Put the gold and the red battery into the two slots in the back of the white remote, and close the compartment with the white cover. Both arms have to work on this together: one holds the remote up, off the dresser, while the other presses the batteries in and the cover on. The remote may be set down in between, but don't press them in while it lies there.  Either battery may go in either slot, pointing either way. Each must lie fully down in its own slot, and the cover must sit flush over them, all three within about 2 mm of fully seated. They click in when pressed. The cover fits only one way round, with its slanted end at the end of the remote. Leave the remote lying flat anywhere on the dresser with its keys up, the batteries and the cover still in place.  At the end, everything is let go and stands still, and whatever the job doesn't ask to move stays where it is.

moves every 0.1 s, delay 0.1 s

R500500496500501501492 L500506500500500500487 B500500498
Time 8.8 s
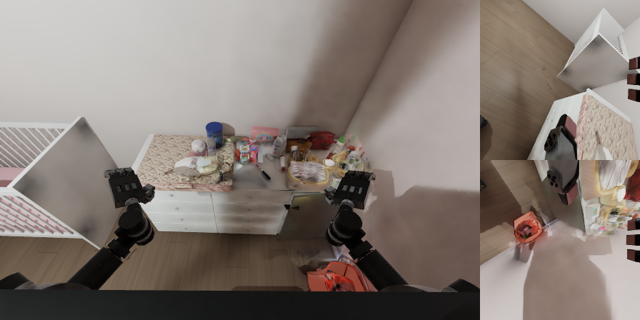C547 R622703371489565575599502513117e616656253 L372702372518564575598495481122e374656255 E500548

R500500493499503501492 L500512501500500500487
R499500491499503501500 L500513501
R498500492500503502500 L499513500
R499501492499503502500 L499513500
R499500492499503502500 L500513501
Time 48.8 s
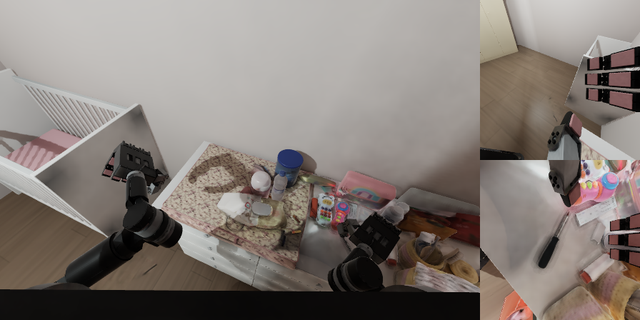C546 R618697332494543590590541486102e614655223 L403645355509591540591508460061e391645272 E500548

R500502500
R500503501
R500503501
R500502500
R500502500501499500500
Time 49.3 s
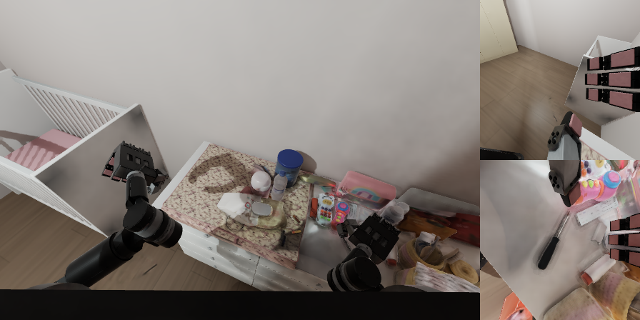C546 R618699332494543590590541486102e614655223 L403645355509591540591508460061e391645272 E500548

R500503501
R501503500
R500502500
hold
hold
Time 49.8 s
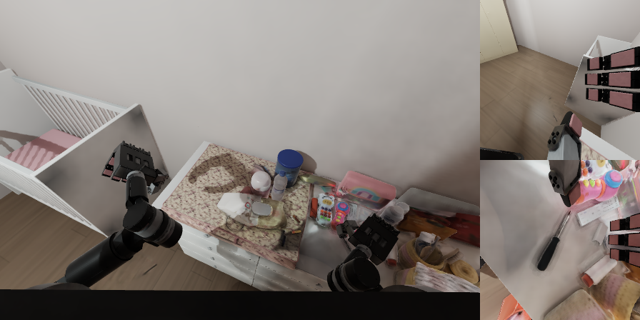C546 R618700332494543590590542487102e615655223 L403645355509591540591508460061e391645272 E500548

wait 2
R500501501
R500502501
R500503501500501500500
R500503501
R500502501
R501502501
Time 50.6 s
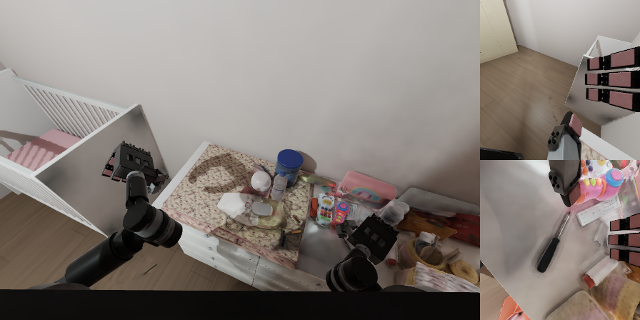C546 R618701332494542590590542486102e614655224 L403645355509591540591508460061e391645272 E500548

R500503501500501500500
R500503501
R500502502
R500502502500501499500
R500503501
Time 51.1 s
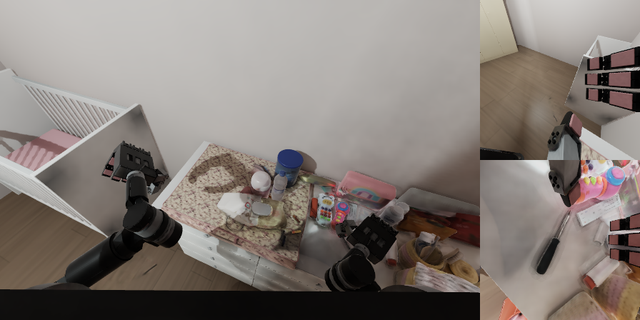C546 R618702333496542590590541485102e613656225 L403645355509591540591508460061e391645272 E500548

R500502501
R500502501
R500502501
R500502501500501500500
R500503501
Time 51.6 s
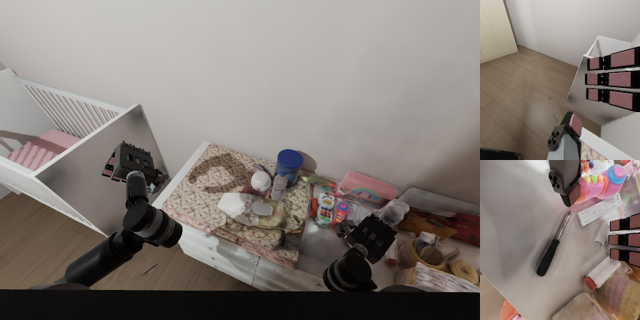C546 R618703334497542590590541484102e613656226 L403645355509591540591508460061e391645272 E500548

R500503501
R501503501
R500503501500501500500
R500502501
R500502501
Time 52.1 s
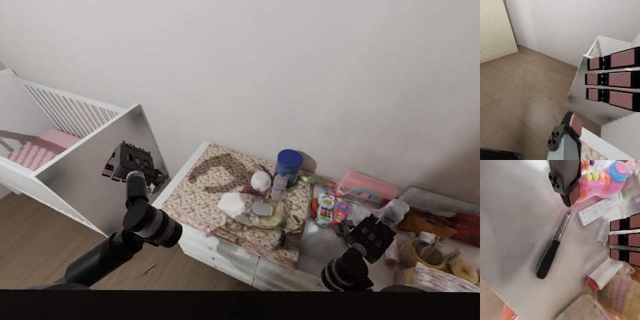C546 R618704334498542591590541483102e612656227 L403645355509591540591508460061e391645272 E500548

R500502500
R500502500
R500503501
R500503501
R500503500
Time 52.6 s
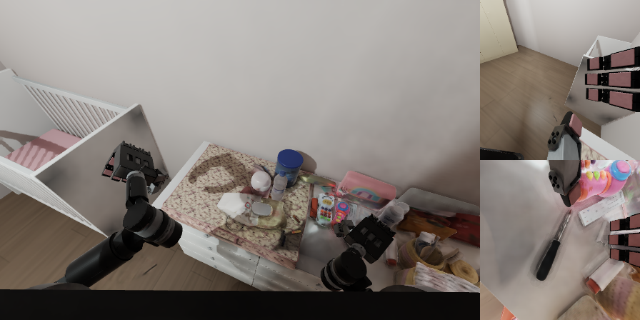C546 R619705334498542591590541483102e612656227 L403645355509591540591508460061e391645272 E500548

hold
R500502500
R500502500
R500502500
R500503500
